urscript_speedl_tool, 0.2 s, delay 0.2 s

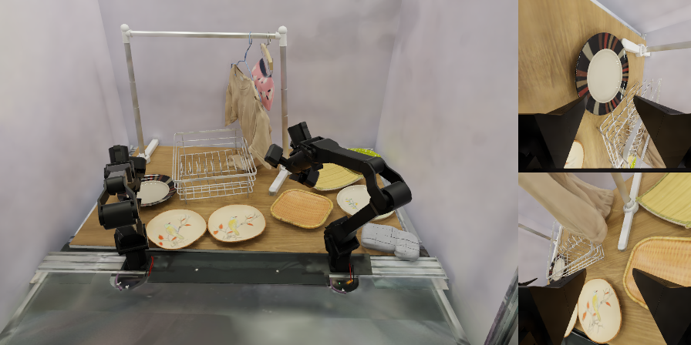R 77 646 1066, -39 67 63, 83 55 -6, 68. L -420 721 1082, -4 67 74, 8 -74 67, 70. Camera 822, 0 52 85, 100 0 0

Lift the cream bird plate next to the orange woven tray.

speedl(in_tool([-0.262, 0.045, 0.026, 0.18, -0.56, 0.57]), a=5) # right
rq_move(90) # right
speedl(in_tool([0.003, -0.022, 0.017, -0.03, 0.02, 0.10]), a=5) # left
rq_move(42) # left
